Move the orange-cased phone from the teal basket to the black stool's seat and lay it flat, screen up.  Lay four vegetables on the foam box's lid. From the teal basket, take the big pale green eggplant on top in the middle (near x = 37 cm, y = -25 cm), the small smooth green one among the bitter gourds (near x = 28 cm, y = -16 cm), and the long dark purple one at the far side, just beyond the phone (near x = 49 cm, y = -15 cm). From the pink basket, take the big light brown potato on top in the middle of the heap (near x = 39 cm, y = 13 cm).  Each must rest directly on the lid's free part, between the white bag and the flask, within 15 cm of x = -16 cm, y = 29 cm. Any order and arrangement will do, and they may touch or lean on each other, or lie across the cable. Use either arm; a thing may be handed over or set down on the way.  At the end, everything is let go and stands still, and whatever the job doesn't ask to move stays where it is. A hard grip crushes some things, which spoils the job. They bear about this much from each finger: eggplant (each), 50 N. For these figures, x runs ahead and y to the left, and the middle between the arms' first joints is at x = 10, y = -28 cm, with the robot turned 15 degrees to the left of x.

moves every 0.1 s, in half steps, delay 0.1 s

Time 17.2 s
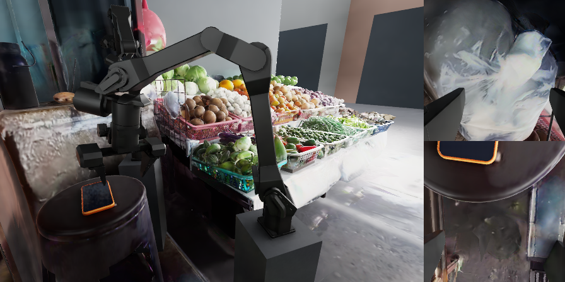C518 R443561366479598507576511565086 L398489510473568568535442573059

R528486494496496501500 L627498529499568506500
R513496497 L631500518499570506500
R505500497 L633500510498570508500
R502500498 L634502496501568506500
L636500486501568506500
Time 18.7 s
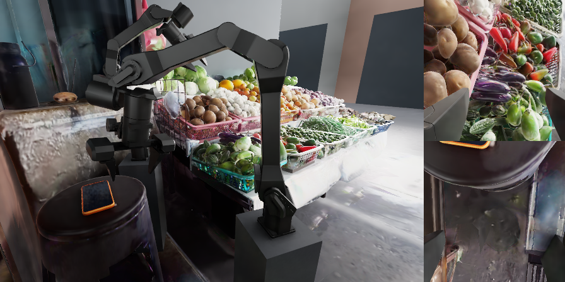C518 R448558365478598505574513566086 L489494481562572532574461445055

L541572402513534525500
L531586412512530529500
L518606434513524533500
L510622445515520536500
L503636458516516540500
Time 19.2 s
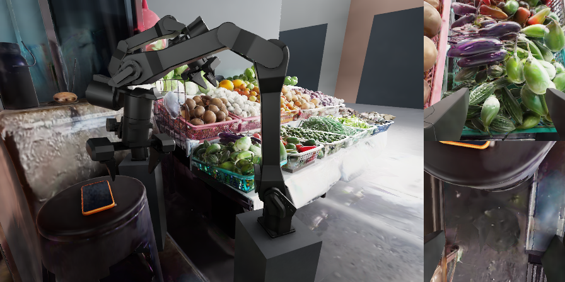C518 R448558365478598505574513566086 L498515460551582525562484423055

L502640464516514540500
L498634469514512538500
L496624471515512536500
L497598477512510529500
L497580483511508525500
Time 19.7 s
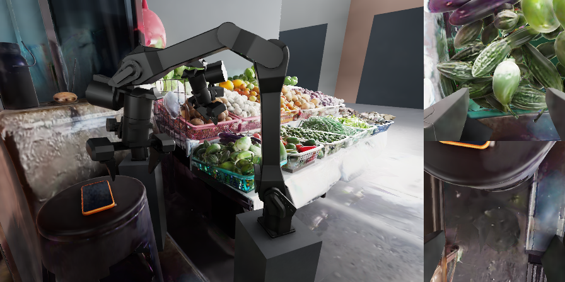C518 R448558365478598505574513566086 L499547451526591532553513416055

L499552487507506516500
L497536493506504511500
L499516496503502505500
L498508500
hold
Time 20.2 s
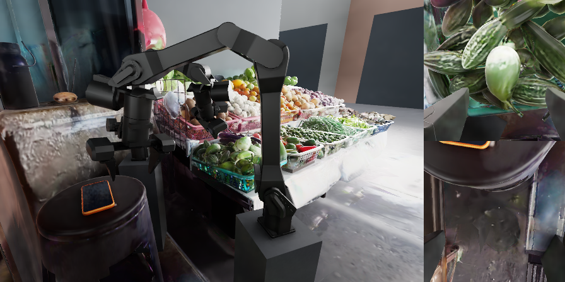C518 R448558365478598505574513566086 L499557449518592535548523416055

hold
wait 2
L499512504
L501520506
L503540513
L507558516
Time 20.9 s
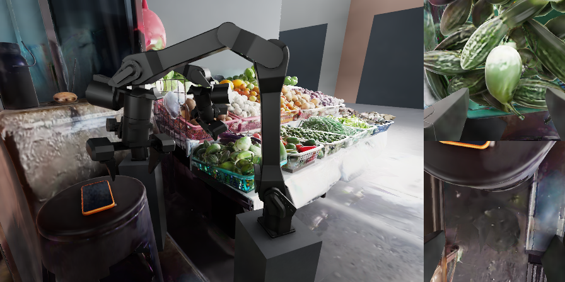C518 R448558365478598505574513566086 L499560450518592535549523416055

L508562518
L508558518
L507544516
L505534513
L505522507
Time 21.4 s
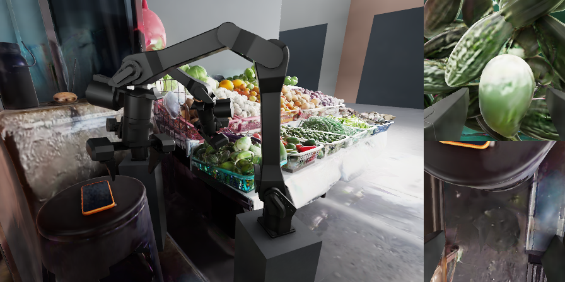C518 R448558365478598505574513566086 L501573454518592536549523416055

L501514504
L502506502500500500495
L500504500500500502495
L500502498500500502490
L500500500500500500490
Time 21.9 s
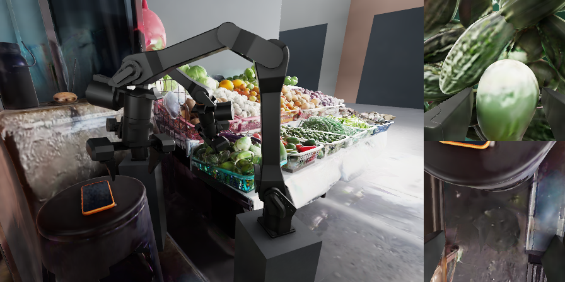C518 R448558365478598505574513566086 L501575455518592536549523416046

L500500500500500500490
L498502500500500500490
L500502500500500500490
L500500500500500500490
L500500500500502500490
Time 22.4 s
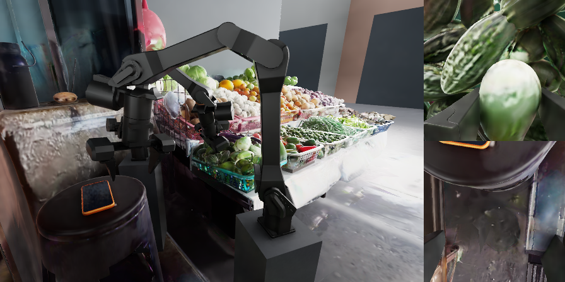C518 R448558365478598505574513566086 L501575455518592536549523416036

L500500500500500500495
L500496500500500498495
L500490500499500496495
L500474500497502493505
L500458500496502491500
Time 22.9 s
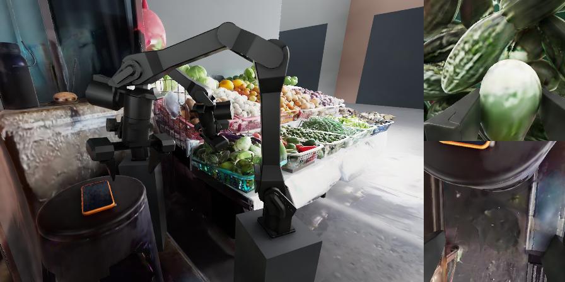C518 R448558365478598505574513566086 L501574455519592535549522415035

L504432501495506485500
L506414501494508482500
L505390503490512478500
L502376509490514478500
L501364515490518478500
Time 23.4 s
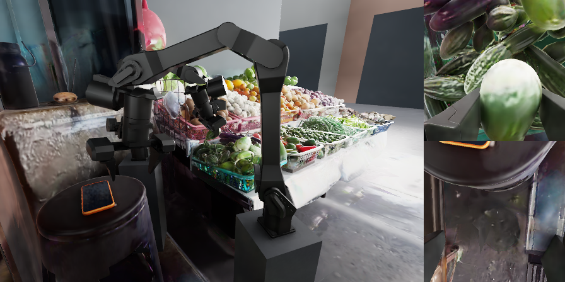C518 R448558365478598505574513566086 L502554455535590527545509411035

L500360520490520478500
L493360525492520478500
L490360529494518478500
L484366537500518480500
L482372545502516480500
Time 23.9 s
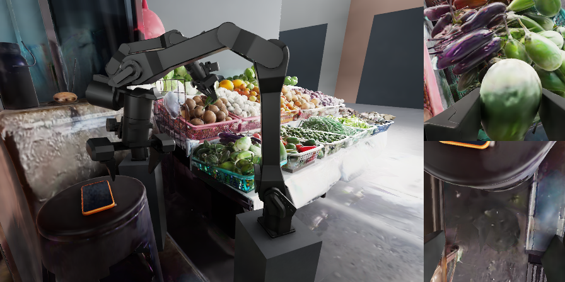C518 R448558365478598505574513566086 L501519461554583514531496405035

L473388560510508482500
L466402573515502485500
L453422586521496490500
L440434600526490493500
L425454605531484500500
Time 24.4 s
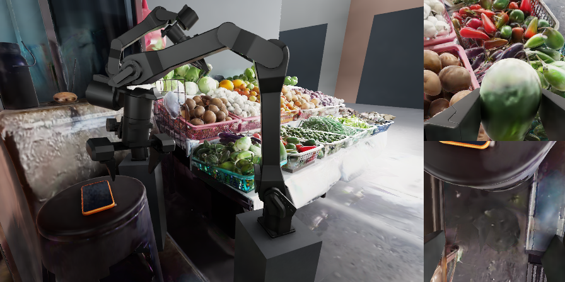C518 R448558365478598505574513566086 L493494478565573520528502404035

L412464606534478505500
L399474599532474511500
L394478596532472515500
L384488584528472522500
L376494576525470526500
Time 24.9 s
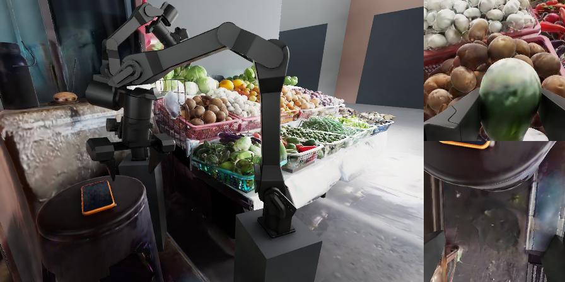C518 R448558365478598505574513566086 L469487503552568551545530415035

L367498560522470529500
L363502549520468533500
L358504531515468536500
L353504518509466537500
L354502502504466538500
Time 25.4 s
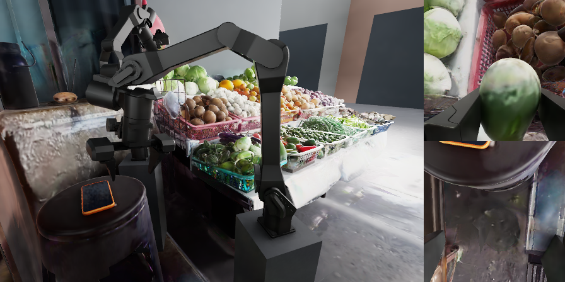C518 R448558365478598505574513566086 L435487516516567572553555436035

L355502490500464539500
L356504474496462538500
L357502461492462537500
L364502447487462534500
L371502434483462531500
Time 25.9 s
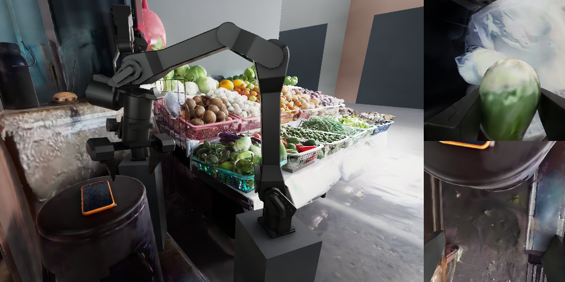C518 R448558365478598505574513566086 L399488511471568568551571451035

L382504422478464528500
L387508415475466523500
L395518414474470517500
L401532418474474509500
L405546427475482501500
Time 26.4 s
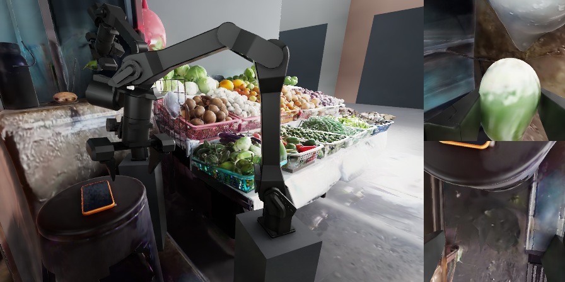C518 R448558365478598505574513566086 L370491492441570541551571452035

L406554431479486493500
L410570444485494485500
L416580454488498477500
L430582463491500474500
L440580467494500472500
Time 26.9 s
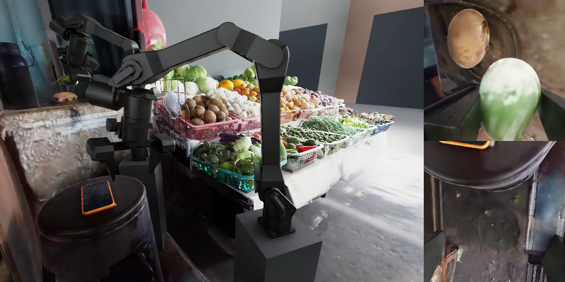C518 R448558365478598505574513566086 L348508477448582525563557447035

L458572477498502473500
L471564484499502475500
L484546490500502482500
L487538493501500488500
L495522497499500494500
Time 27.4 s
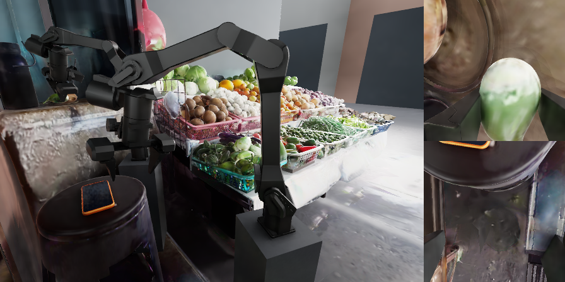C518 R448558365478598505574513566086 L339524473466591524573542445035

L498512498
hold
hold
hold
hold
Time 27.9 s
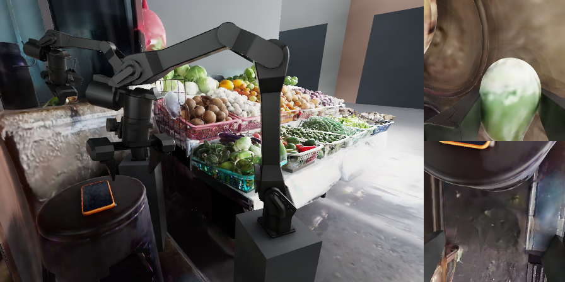C518 R448558365478598505574513566086 L338526473468592524574540445035

hold
L500498498500500500521
L500496500500500500521
L502490498500500502511
L504488499
L509476498501500504500
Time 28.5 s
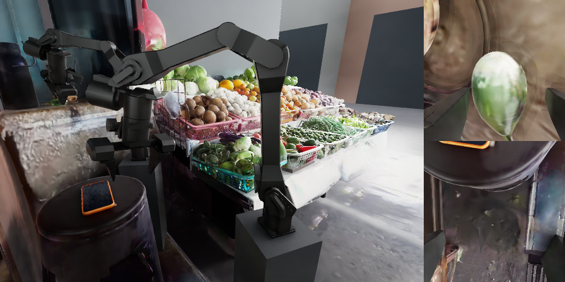C518 R448558365478598505574513566086 L338525472467591524573541445055

L513464499500502508500
L523444509500502518500
L533434519499504524500
L548426535500504527500
L560426543504502528500
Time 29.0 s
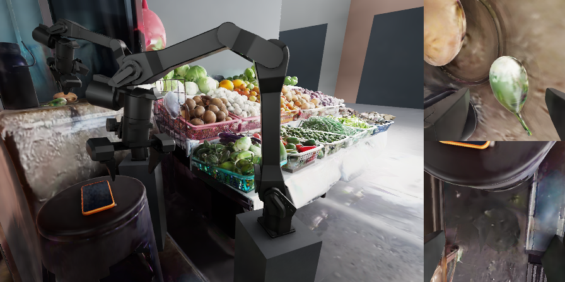C518 R448558365478598505574513566086 L344513475456586525566550443055

L576428557511502527500
L588430566517504524500
L597444572524506511500
L603454575529508500500
L607464576532512486505
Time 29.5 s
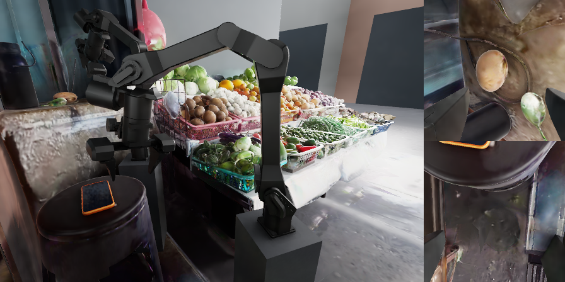C518 R448558365478598505574513566086 L365496491442572538553568449055

L611470577533516480505
L615482574533516470508
L621490577530520463505
L628494564526522456507
L634496555520522453500
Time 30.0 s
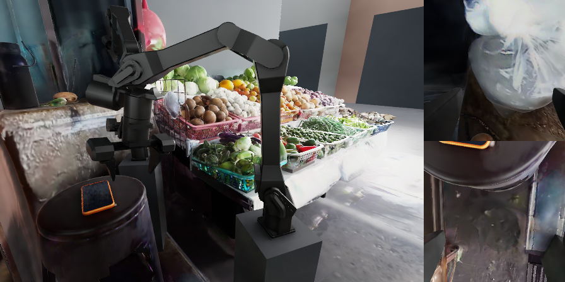C518 R448558365478598505574513566086 L394490509466569564562567460066

L639496538514522452506
L643496528508524451500
L645498512500524451500
L643498502496524452500
L644498486489524455500
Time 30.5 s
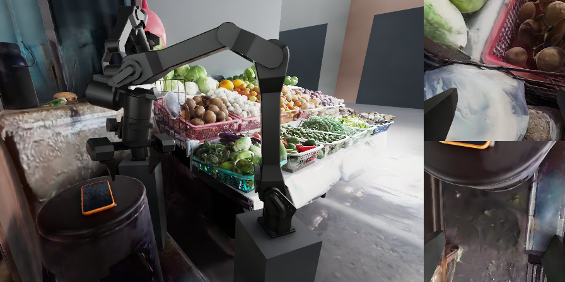C518 R448558365478598505574513566086 L429489516509569572577541451072

L641500473484524458500
L638502456480524461500
L632502444475522462500
L627506433474520470500
L622508426471518473500
